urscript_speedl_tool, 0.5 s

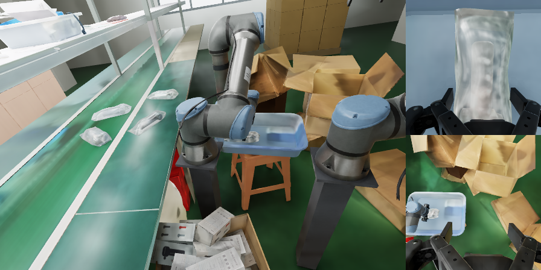R 548 109 819, 12 87 48, 96 1 -26, 87. L 161 802 1044, -17 98 4, 26 0 97, 88. Camera 543, -8 58 81, 99 14 0

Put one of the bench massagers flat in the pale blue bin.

speedl(in_tool([0.000, 0.000, 0.000, 0.00, 0.00, 0.00]), a=5) # right
rq_move(0) # right
speedl(in_tool([0.009, 0.000, -0.056, 0.00, 0.00, 0.00]), a=5) # left
rq_move(0) # left
